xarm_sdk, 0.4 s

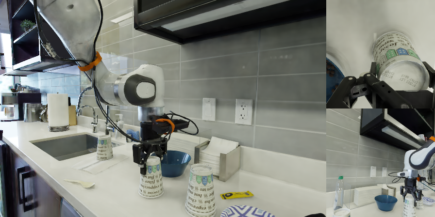R 514 13 80, 1 0 -100, -100 0 -1, 65. Camera 83 -418 341, 75 66 -9, 66 -75 1
arm.set_servo_cartesian([514.5, 12.6, 79.9, -179.4, -0.2, -90.0])
arm.set_gripper_position(661)

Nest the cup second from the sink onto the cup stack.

arm.set_servo_cartesian([515.3, -7.2, 193.9, -179.9, -0.1, -89.7])
arm.set_gripper_position(655)
